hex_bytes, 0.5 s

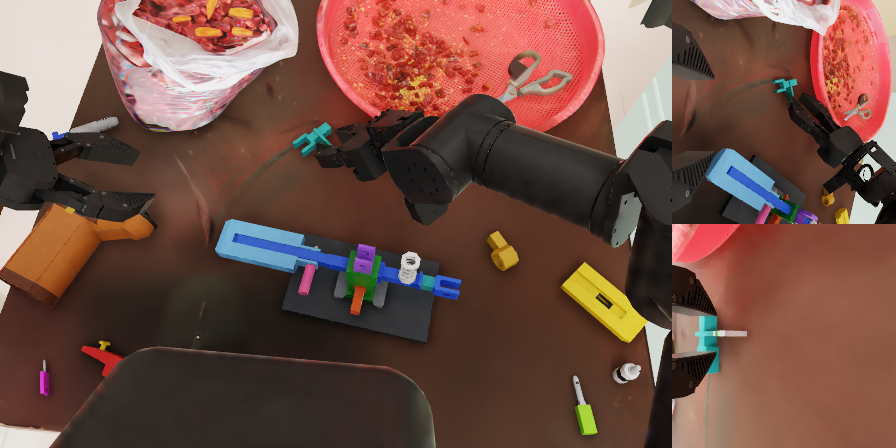R -5 781 547, -41 71 58, -76 8 -64, 35. L -262 641 392, 67 67 31, 42 0 -91, 68. Camera 819, 0 89 45, 100 0 0

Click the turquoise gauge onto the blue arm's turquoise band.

8057FF89A800800800AB28008008008008008005C9
